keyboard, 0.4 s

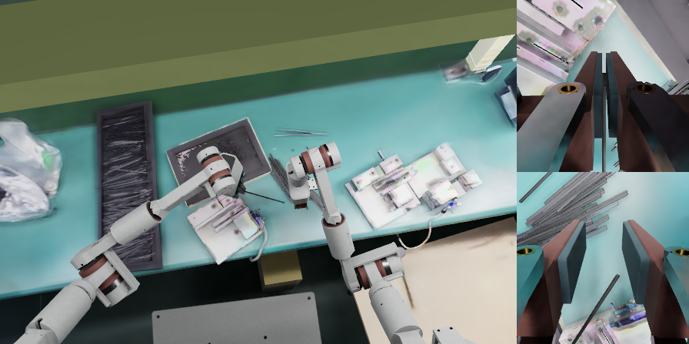R 111 1237 327, 9 99 9, 15 7 -99, 25. L -39 1269 349, 18 98 4, 30 -10 95, 2. Camera 1342, 1 95 30, 100 -1 0

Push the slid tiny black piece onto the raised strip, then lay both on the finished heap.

R> a18 f2 w25 k5 q28 j3 L> a92 r6 w20 k2 e8 j8 x2
